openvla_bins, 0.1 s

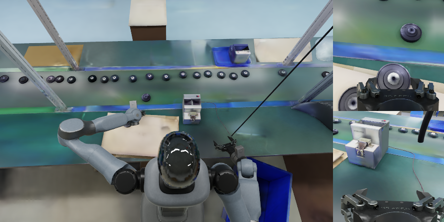R 367 188 1252, -23 -41 88, 96 -27 13, 103. L -215 20 1389, -6 -2 100, 99 -11 6, 73. Camera 1298, -1 -48 -88

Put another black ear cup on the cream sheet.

128 128 128 128 128 128 255 131 141 127 128 128 128 158
